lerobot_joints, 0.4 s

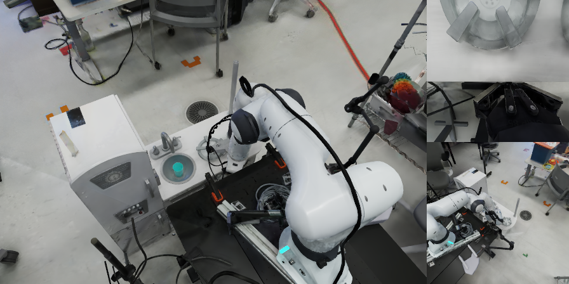R joints -3 91 -10 -69 -145 198 -38, 472 -45 -39, 9 0 -100, 5 -100 0, 0. Camera -112 362 1240, 51 -26 -82, -45 -89 0
{"j1.pos": -3.1, "j2.pos": 90.9, "j3.pos": -10.3, "j4.pos": -69.0, "j5.pos": -145.2, "j6.pos": 198.3, "j7.pos": -38.4, "grip.pos": 0}

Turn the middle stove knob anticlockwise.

{"j1.pos": -3.5, "j2.pos": 90.6, "j3.pos": -10.0, "j4.pos": -69.3, "j5.pos": -145.3, "j6.pos": 198.3, "j7.pos": -38.6, "grip.pos": 0}
